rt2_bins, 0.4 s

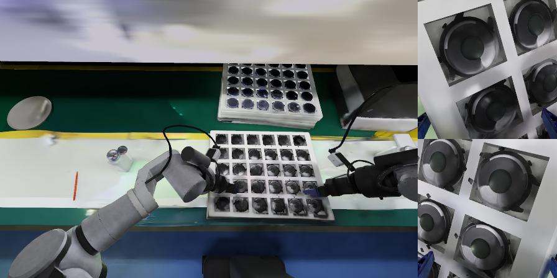R 289 -197 61, 15 43 -89, 29 -88 -37, 103. L 297 149 60, 14 -42 -90, -30 -88 37, 103. Camera 152 199 740, 44 -1 -90, 0 -100 1

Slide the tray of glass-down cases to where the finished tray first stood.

0 128 116 125 122 130 127 0 129 138 124 134 128 128 0
